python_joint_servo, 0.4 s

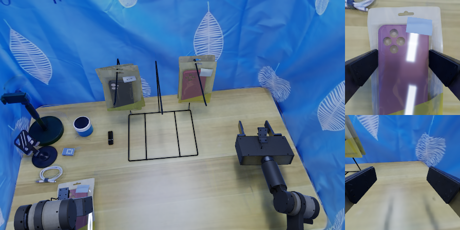R joints -97 100 97 -111 12 29 -21, 575 -287 104, 97 0 -26, 0 -100 0, 85. L joints 69 108 93 116 -156 114 -1, 326 310 45, 37 5 -93, 14 -99 0, 77. Camera 78 4 867, 58 -1 -81, -1 -100 0
right.servo_j([-1.698, 1.747, 1.689, -1.938, 0.202, 0.510, -0.366])
right.gripper.move(0.085)
left.servo_j([1.204, 1.892, 1.631, 2.016, -2.729, 1.992, -0.011])
left.gripper.move(0.077)

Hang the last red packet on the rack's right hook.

right.gripper.move(0.086)
left.servo_j([1.171, 1.899, 1.631, 2.037, -2.712, 2.033, 0.006])
left.gripper.move(0.069)
